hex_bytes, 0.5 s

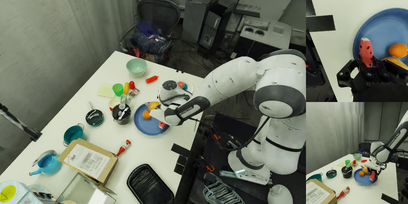R 76 913 487, -1 100 0, -87 -1 50, 43. Camera 955, 0 83 56, 100 0 0

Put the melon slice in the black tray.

A5D70C4427D47FD57CF70
